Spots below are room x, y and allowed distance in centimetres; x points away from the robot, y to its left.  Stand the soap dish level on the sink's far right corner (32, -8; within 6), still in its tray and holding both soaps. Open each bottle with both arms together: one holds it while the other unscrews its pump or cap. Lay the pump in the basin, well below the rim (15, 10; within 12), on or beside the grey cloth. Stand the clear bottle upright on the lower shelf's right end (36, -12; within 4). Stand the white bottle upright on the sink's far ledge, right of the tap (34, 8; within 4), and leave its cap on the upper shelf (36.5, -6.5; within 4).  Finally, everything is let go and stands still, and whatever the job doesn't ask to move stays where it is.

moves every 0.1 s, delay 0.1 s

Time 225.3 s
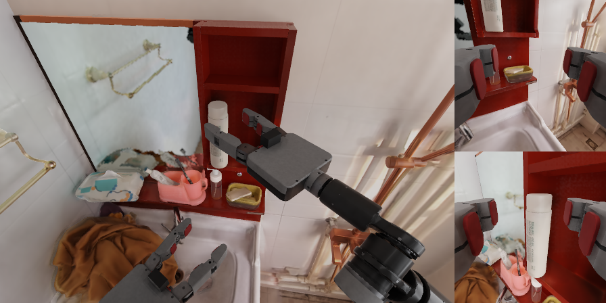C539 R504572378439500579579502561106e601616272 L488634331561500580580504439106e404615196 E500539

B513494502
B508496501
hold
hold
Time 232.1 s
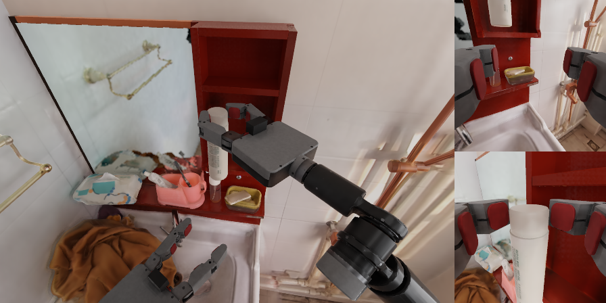C539 R490571373437500578578503563026e586618272 L483640325559500581581504441106e401620188 E500539

hold
hold
hold
R501504500500501500490e499502496
R504513501499503501490e498508488
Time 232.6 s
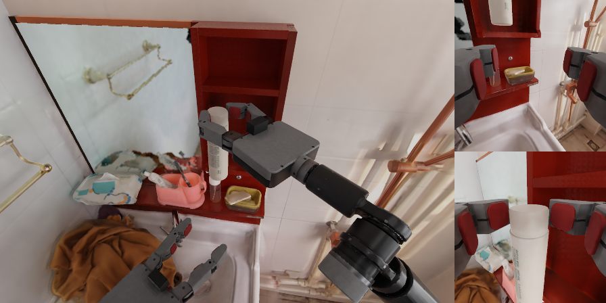C539 R490570373438500578578503562026e586618271 L483640325559500581581504441106e401620188 E500539

R508526501497505502490e497513479
R510536498495506503490e496517470
R510544493494506503490e495518462
R509547487495506502490e495518456
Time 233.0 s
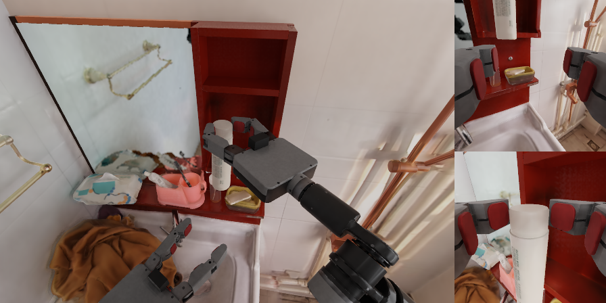C539 R494582372444502583582508556026e585623261 L483640325559500581581504441106e401620188 E500539

R506547482495506502490e495515453
R502544477495505502490e494511453
R498538474496504501490e495507456
R496532474497502500490e496504462
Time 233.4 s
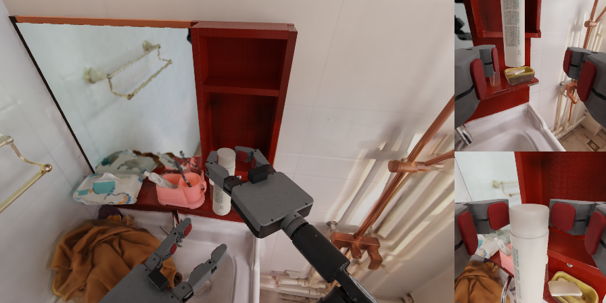C539 R496601364450506587586514549026e583629243 L483640325559500581581504441106e401620188 E500539

R495523478497501500490e497501470
R498513487e497500483
R499504495e499500493
hold
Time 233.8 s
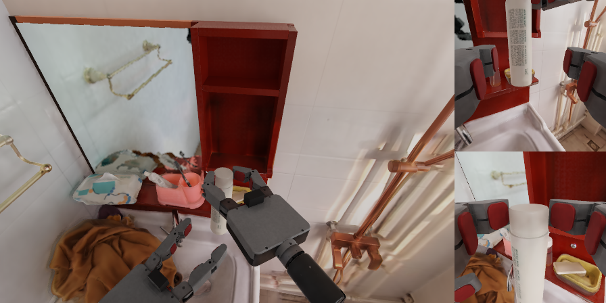C539 R495610356452510587587515547026e582630231 L483640325559500581581504441106e401620188 E500539

hold
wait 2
R504499501501501500490e501500497
R514498502504504498490e502500490
R522498502507506496490e503500483
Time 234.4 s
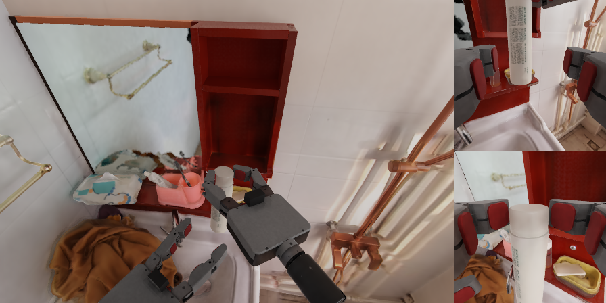C539 R496608357453507588588514546026e582630230 L483640325559500581581504441106e401620188 E500539

R521501498507506494490e504499480
R515503495506504493490e503499481
R508504495504502495490e503499487
R502503498e502499494
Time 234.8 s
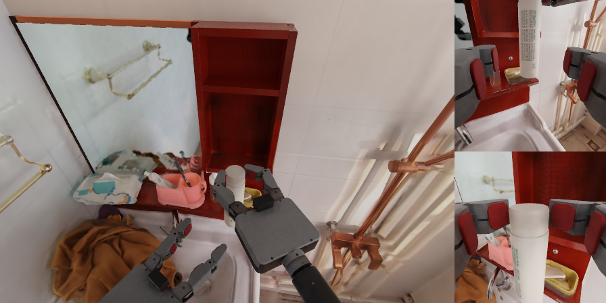C539 R503608356459502591591504540026e583630223 L483640325559500581581504441106e401620188 E500539

hold
hold
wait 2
L505500511500498500500e509503506
L519500532e524512523
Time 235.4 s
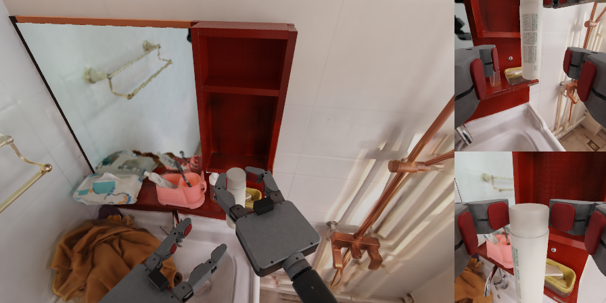C539 R503609356460502591592502540026e584630222 L483640325559500581581504441106e403621190 E500539

L537493544e534516537
L536488534e527512532
L519490514e511505515
L505496503
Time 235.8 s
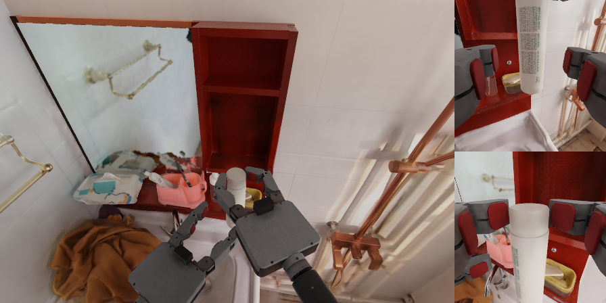C539 R504609356460502592592502540026e584630222 L495638339558500582582504442106e412625200 E500539

hold
hold
hold
L501501503500501500490
L502501505499501500490
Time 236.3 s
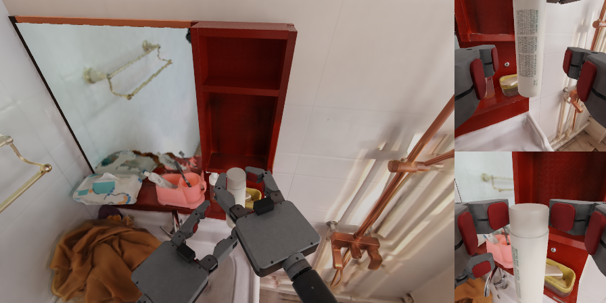C539 R503609356460502591592502540026e584630222 L496638339558500582582504442098e413626201 E500539

L503501508499500499488
Re494497492 L505502510499500499482
Re493497490 L506501511
L506500510
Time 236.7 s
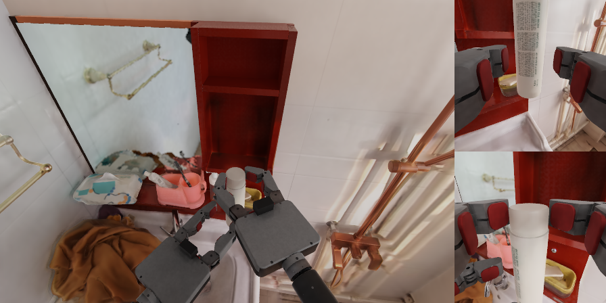C539 R503609355459502591591502540026e583630221 L497639342558501581581503442079e414627204 E500539

L506500510
L507499510
L507499510
L507499509
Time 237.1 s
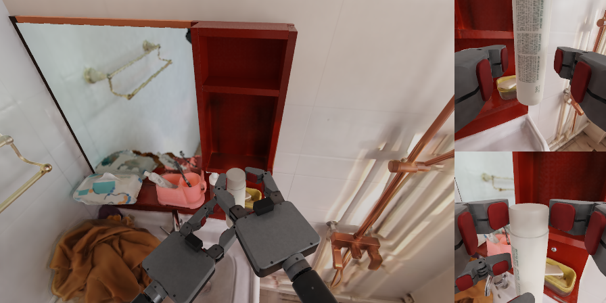C539 R503609356460502591591502540026e582629220 L500639347559501581581502441077e416627208 E500539

Re495498493 L505499508
Re495498493 L504499507
L503499505
L502500503
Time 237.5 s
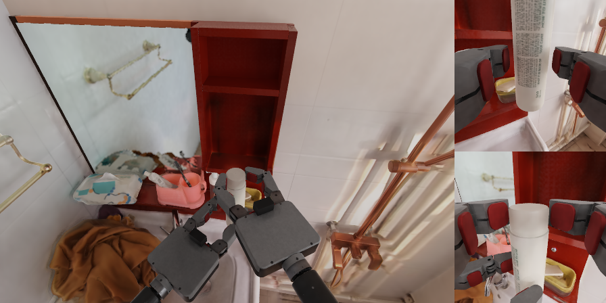C539 R503609356460502592592502540026e581629219 L502639350558501581581502442077e419627211 E500539

L501500502500500500480
L502500502500500500481
L504500505500500500479
L505500507500500500480
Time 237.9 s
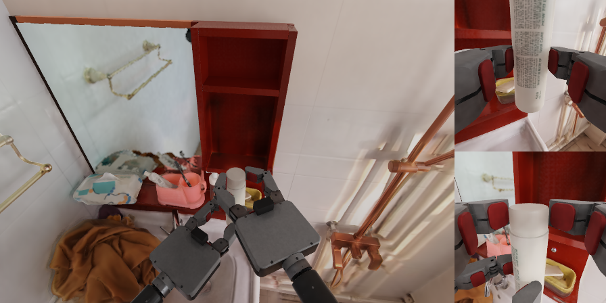C539 R503609356460502591591502540026e581629219 L503639351559501581581502441054e419627212 E500539

L503499505500500500493
L503499505500500500475
L505499506500500500468
L504498506500500500476
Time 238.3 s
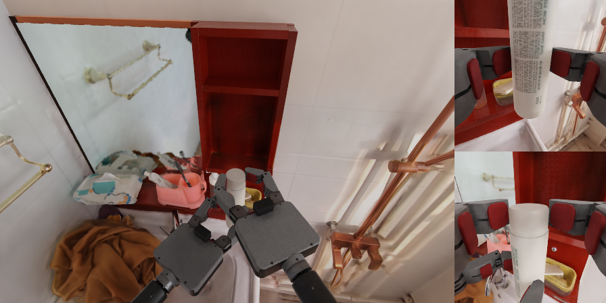C539 R503609355460502591591502540026e581629218 L504640353559501581581502441031e421627214 E500539

L502499503500500500479
L501499501501500500479
R499499499500492500490 L500499501501505500480
R499499499500484501490 L501500500500510500490
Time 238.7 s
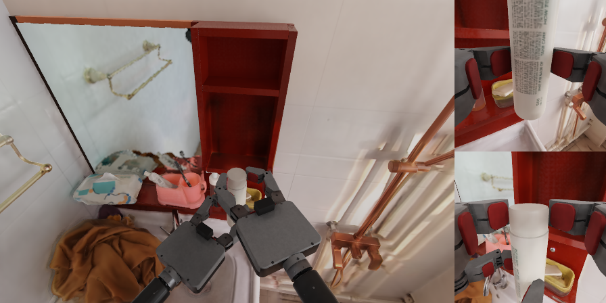C539 R504609356458502591591501542025e584629220 L505640354560501580580502440027e419628217 E500539

R499498499500482501490 L500499500500511500490
R499498499500482500490 L500499500500511500490
R499497499501481500490 L501499500500511500490
R500498500501482500490 L501500500501511500490
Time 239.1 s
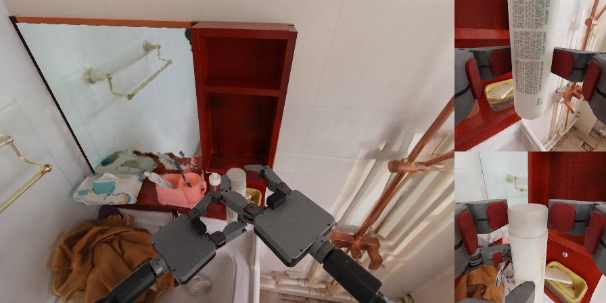C539 R503609355436502577577502564025e608630237 L505639354572501570570502428027e401631230 E500539

R501499501500482500490 L500500500500511500490
R500499500500482500490 L500500500500511500490
R501499501500483499490 L500500499500511500490
R501500501500482499490 L500500500500511500490
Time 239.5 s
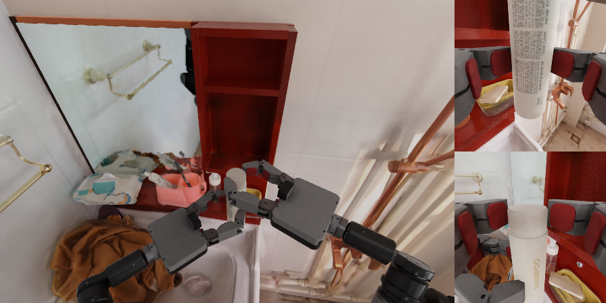C539 R502609355417501556556502583025e630619255 L506639353582500557557502418027e384626248 E500539

R502498502500486499490 L500501501500508500490
R503497504500492499490 L499501501500505501490
R501496501500494500490 L500500500501504501490
R500496500500495500490 L500500500501504500490
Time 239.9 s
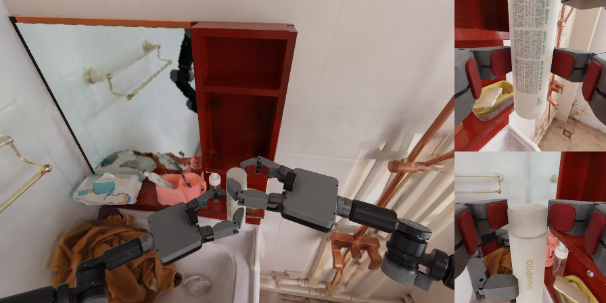C539 R502608354408502540540502592024e637607268 L506639353588499548548502412027e378618262 E500539

R500496501500495500490 L499501500500503500490e503498504
R500496500500495500490 L499501501500503500490e504501500
R500496501500496500490 L500501501500503500490
R500497501501496500490
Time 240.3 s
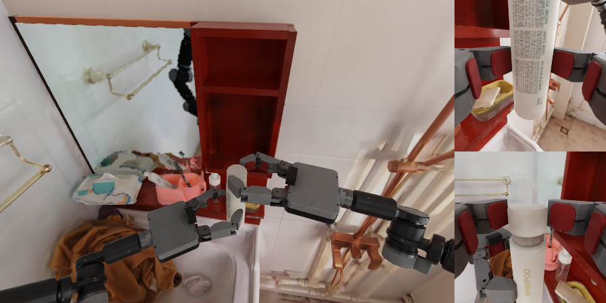C539 R502605354405501533533503594024e637602273 L506641353590500543543502410027e378616265 E500539

R500498501501496500490 L500499500500502500490
R500498501500496500490 L500500500499503500490
Le505503497
R500498501500498500490 Le506506494
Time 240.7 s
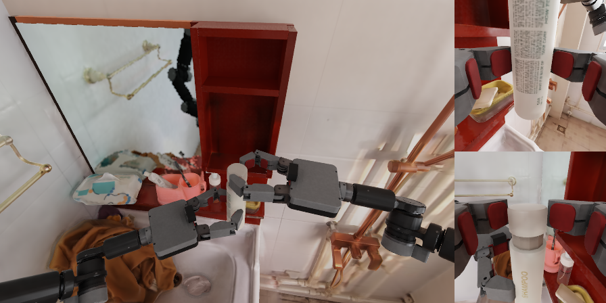C539 R502604354404501527527502596024e636599276 L506640353592500540540502408027e379614268 E500539

R500497500500497500490e494500505 L499499501500501499490
R500497500500496500490e492500506 L500499500500503500490
R499497500501496500490
R499497500501496500490 L500499500500502500490e508503499
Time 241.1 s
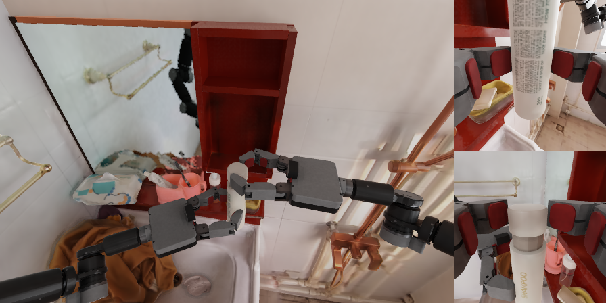C539 R502603354403501523523503597024e633598279 L506640353593500538538502408026e380614268 E500539

R500497500500497500490 L500500499500503500490e510504499
R500497501500497500490
L500502499
L500501498
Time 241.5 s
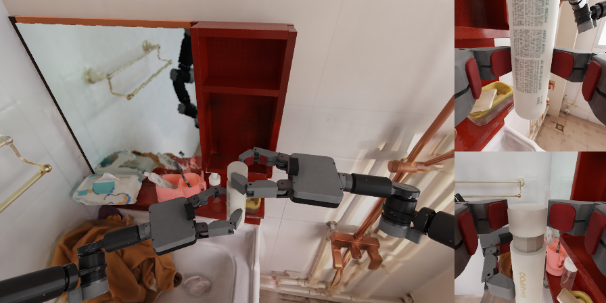C539 R502602354402501518518503598024e631596282 L506640353593500536536503407027e382614268 E500539

hold
hold
hold
hold
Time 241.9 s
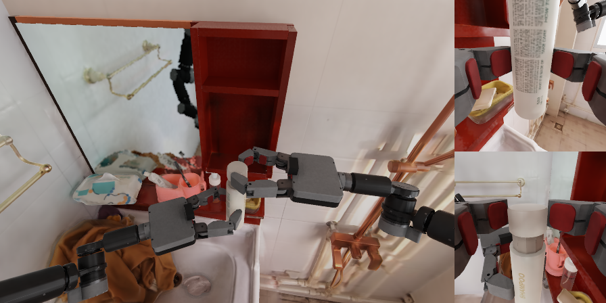C539 R502602354402501518518503598024e631596282 L506641353593501536536502407027e382615268 E500539

hold
hold
R500496500 L500502500
R500493500 L500505500
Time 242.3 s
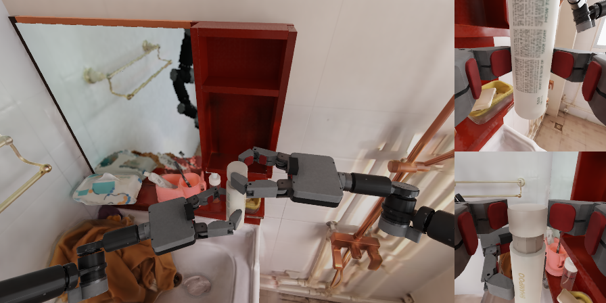C539 R502602354402501518518503598024e631596282 L506641353593501536536502407027e382615268 E500539

R500491500500501500490 L500506500
R501491501500503500490 L500506500
R502494503500506500490 L498507500500498500490e507508491
R503497505500508500490 L496508500500497500490e504512485
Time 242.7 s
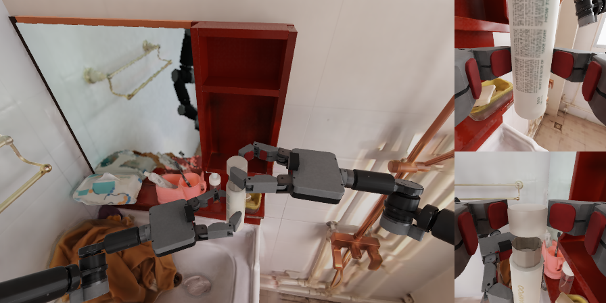C539 R502598355402501521521502598024e633596281 L505643353593501536536502407027e384616268 E500539

R504500506500511500490 L494507500500495499490
R505503507500513500490e505524474 L492506500500493500490
R505504506500514500490e500526473 L490506498500491500490
R505504508500514501490 L489505498500490500490
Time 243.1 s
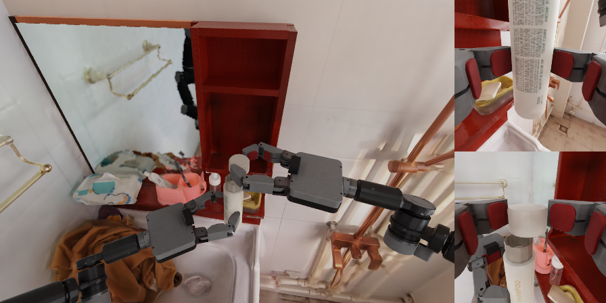C539 R504599359408502538538502592024e636603272 L503645353590500544544502410027e385621259 E500539

R504504507499514501490 L489506498500490500490
R504504507499514501490 L488506498500491500490
R504503506500514501490 L489505498500491500490
R503503507500514500490 L489505498500490500490
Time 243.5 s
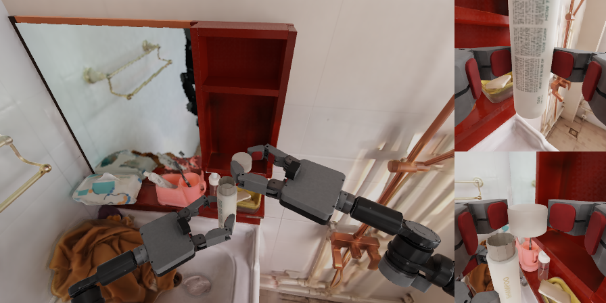C539 R507601363418501557558502582024e633612263 L498647353583500556556503417027e386627244 E500539

R503503507500514501490 L489506498500490500490
R503503507500514501490 L489506498500490500490
R503504508500513501490 L489506500500491499490
R502503508500513501490 L490507501500491499490
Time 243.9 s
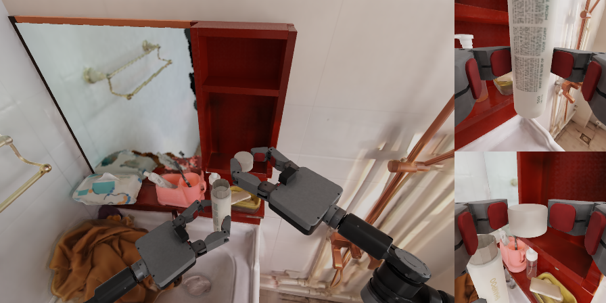C539 R508603367432501574574502568024e623622255 L494649352574500568568504426027e393631231 E500539

R501506509500512501490 L492509502500492500490
R499507510500509501490 L493510502499494500490
R499505507499505500490 L496506502499496500490
R499505507499504500490 L497505503500497500490
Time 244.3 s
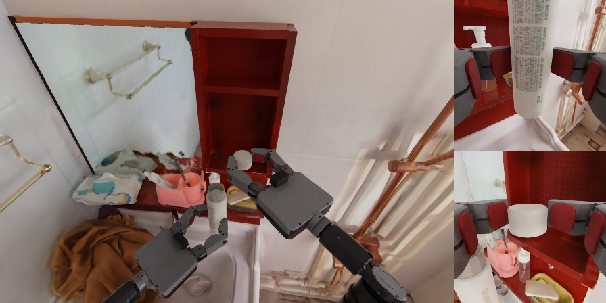C539 R508605370444500583583502556024e608629248 L490654352566500575575503434026e401631223 E500539

R499508509500505500490e472506487 L496508504500497500490
R498508509500505500490e470505485 L496508503500497500490
R499508510500505501490 L497507503500497500490
R498508510500504501490 L497509504500496500490
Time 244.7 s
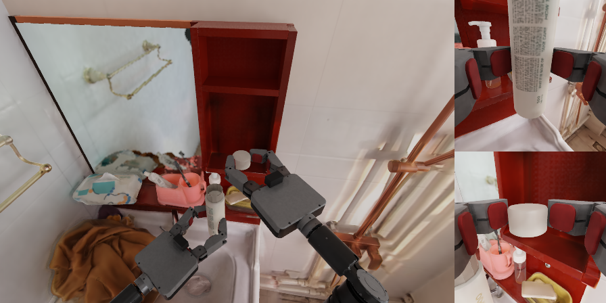C539 R508608374450500586586502550024e598630245 L489656354563500577577504437026e405631222 E500539

R499509510499504500490 L497509504500497500490
R499508510500505500490 L497508504500497500490
R498508510500505500490 L496509504500497500490
R499510510500504500490 L497508504500497500490
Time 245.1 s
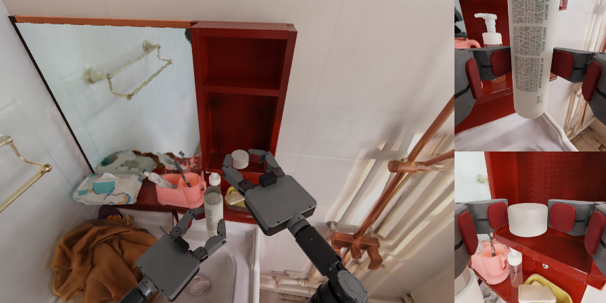C539 R507611378456500590590502544024e588630241 L488660355559500580580504441026e410630222 E500539

R499508510500504500490 L497508504500497500490
R499510511500505500490 L497508504500496500490
R498507510500504500490e501498515 L497508504500497500490
R498507510500504499490e504498519 L497508504499497500490
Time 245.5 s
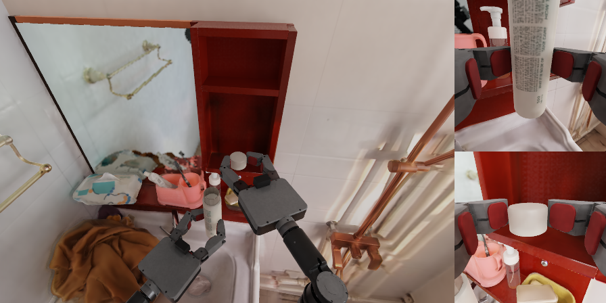C539 R507616382462500592592503538024e582629241 L486664357555500583583504445026e414629223 E500539

R496507510500503500490 L497509505500496500490
R497506509501503499490 L497508504500497500490
R497506510 L497507504500497500490e500500506
R496506511500501500490 L497508504500497500490
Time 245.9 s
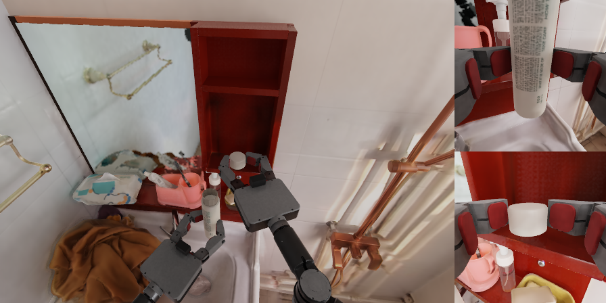C539 R506620386466500594594502534024e583628248 L484667359551501586586503449026e416629225 E500539

R498504508 L499505502
R498503507 L498505502500498500490
R498504508 L498506503500497500490
R499503505 L499503502
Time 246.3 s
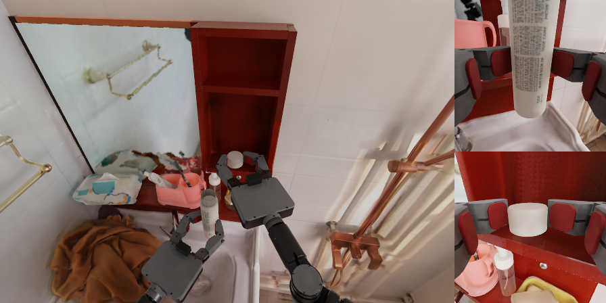C539 R504622390467500594594503533024e582626252 L483670360548500588588503452026e417629228 E500539

R500502501e505498509 L500500501
R500500500500501500540e505499507
R499500499500500500540
R499500499500500500540 Le493502502
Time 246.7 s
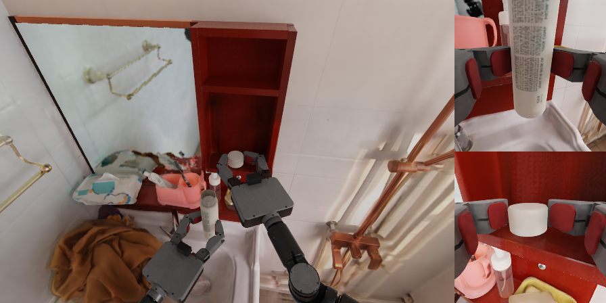C539 R505622391468500595595503532043e584626255 L483671360547501588588503453027e418628229 E500539

R500500500500500500515 Le493502502
R500500499500500500513 L502499499
hold
R501498495
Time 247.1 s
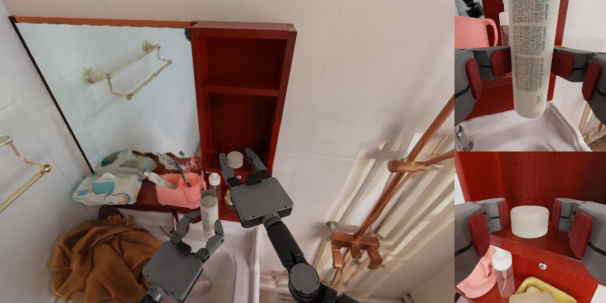C539 R504622391468500595595503532076e584626255 L483670361547501588588504453026e417629229 E500539

R503497490
R504497488
R504497487e506504491
R503497489e506503493
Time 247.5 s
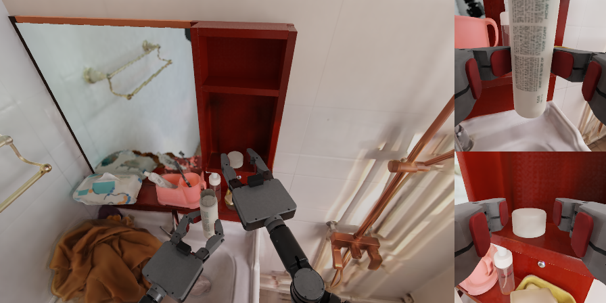C539 R506620387468500595595503532073e584627252 L483670361547501588588503453026e416629229 E500539

R503496489500500500535
R503495490500500500534 Le493502502
R503495490500500500512 Le493502502
R502496492
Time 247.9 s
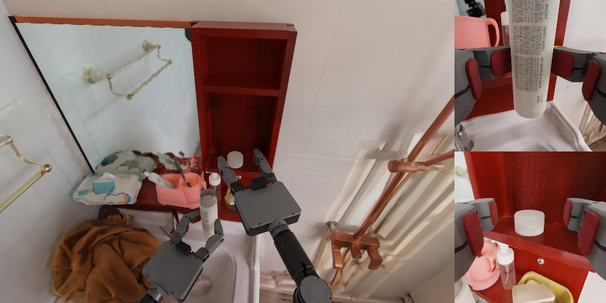C539 R507618383468500595595502532106e586628248 L483670361547501588588503453026e415629229 E500539

R502497493
R502496493
R502496494
R501497494
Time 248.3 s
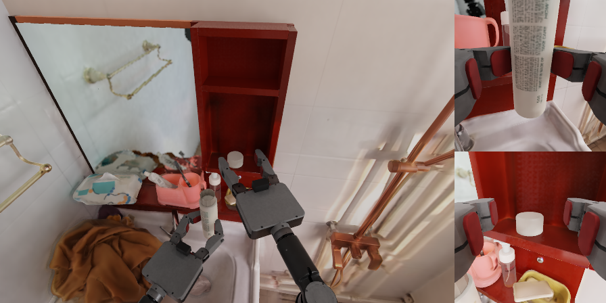C539 R508617380468500595595502532106e586629245 L483670361547501588588503453026e415629229 E500539

R501497495
R502497495
R501498496
R501499497
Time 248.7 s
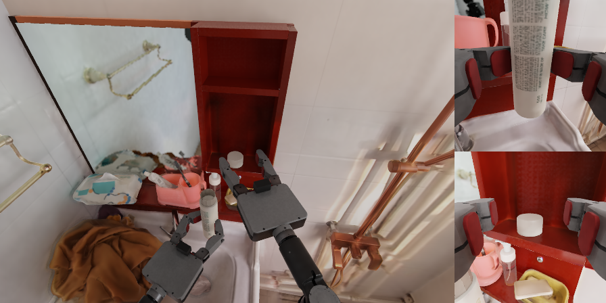C539 R509615378468500595595502532106e586630243 L483670361547501588588503453026e414629229 E500539

R501498497
R501498496 Le494501503
R501498497 Le494501503
R500499497
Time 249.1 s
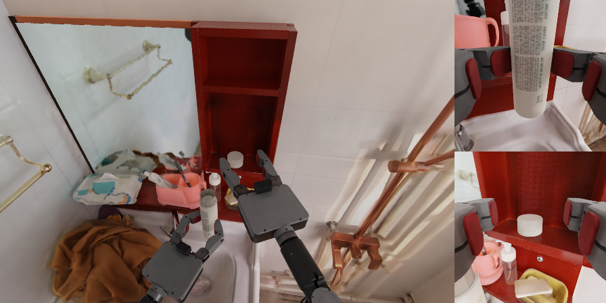C539 R509615377468500595595502532106e586630241 L483671361547501588588503453027e413630229 E500539

R500499497
R501499498
R501499498
R500499498
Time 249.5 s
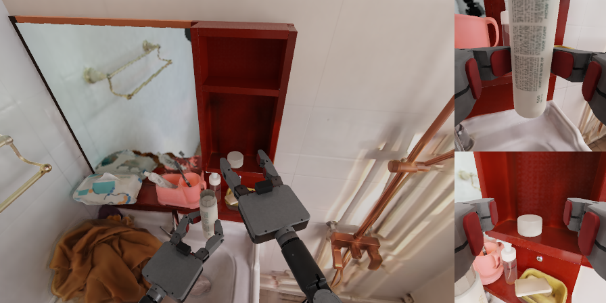C539 R509614376468500595595502532106e586630240 L483671361547501588588503453026e413630229 E500539

R500499498
R501498497
R501498497
R501499498
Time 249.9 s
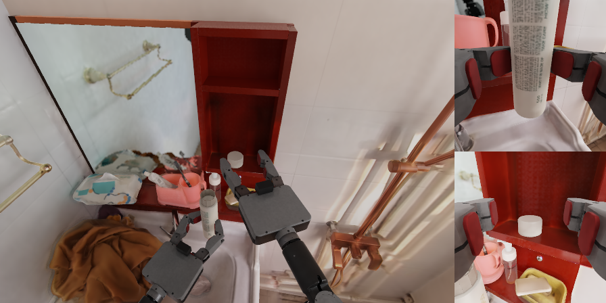C539 R510613375468500595595502532106e586630240 L483671361547501588588503453027e413630229 E500539

R501499498
R501499498
R500499498
Re496500495 Le495501503
